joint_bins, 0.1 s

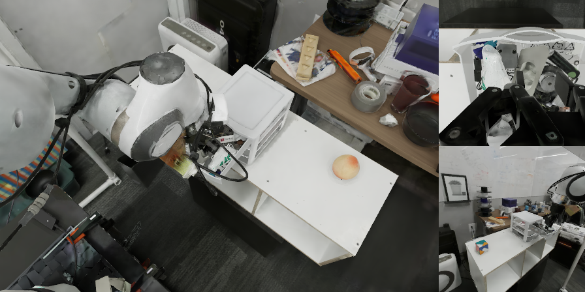R joints 20 4 -19 -141 0 153 -2, 518 5 165, 13 -1 -99, -4 100 -1, 42. Camera 295 -266 848, 34 31 -89, 66 -75 -1

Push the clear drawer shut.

126 120 129 121 123 125 131 24
